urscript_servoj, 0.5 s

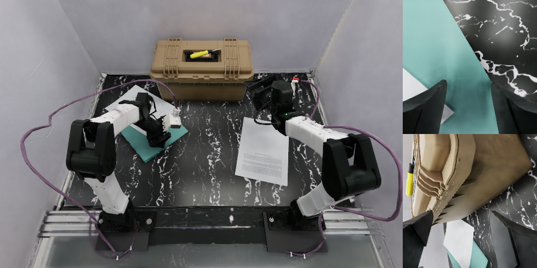R joints 14 92 53 19 2 70, 467 -169 190, 93 18 -32, -23 -42 -88, 71. L joints -8 105 67 -46 30 70, 326 200 39, 5 -51 -86, -98 -17 5, 53. Camera -121 24 846, 51 1 -86, -1 -100 -2
servoj([0.2482, 1.6131, 0.9322, 0.3400, 0.0415, 1.2197]) # right
rq_move(59) # right
servoj([-0.1312, 1.8374, 1.1780, -0.7955, 0.5225, 1.2204]) # left
rq_move(107) # left

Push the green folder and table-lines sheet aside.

rq_move(57) # right
servoj([-0.3032, 2.0100, 1.4787, -0.7228, 0.3773, 0.7761]) # left
rq_move(194) # left
